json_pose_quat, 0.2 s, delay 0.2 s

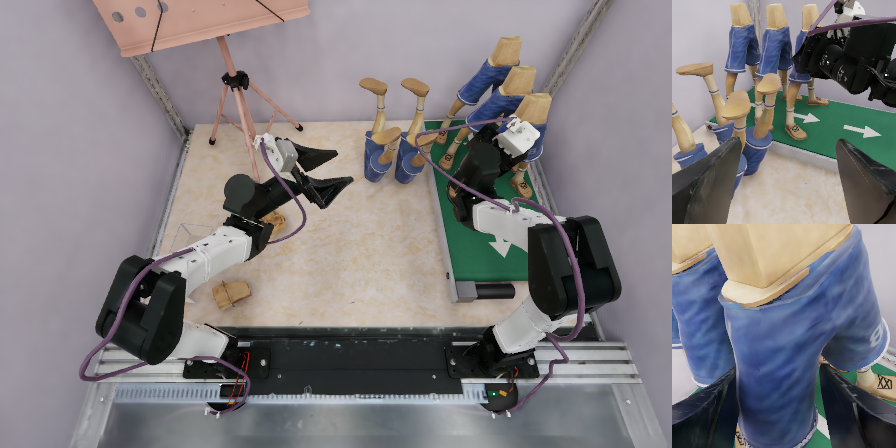R 458 -349 242, 71 -70 8, -65 -70 -31, 58. L 332 35 314, 41 -86 30, -90 -43 -1, 69. Camera -117 19 860, 50 3 -87, 0 -100 -4
{"right": {"position": [0.458, -0.349, 0.242], "rotation": [0.167, 0.579, -0.351, 0.716], "gripper": 0.058}, "left": {"position": [0.332, 0.035, 0.314], "rotation": [0.431, 0.498, -0.318, 0.682], "gripper": 0.069}}

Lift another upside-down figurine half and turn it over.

{"right": {"rotation": [0.165, 0.578, -0.353, 0.716], "gripper": 0.024}, "left": {"position": [0.333, 0.034, 0.312], "rotation": [0.430, 0.503, -0.318, 0.679], "gripper": 0.068}}
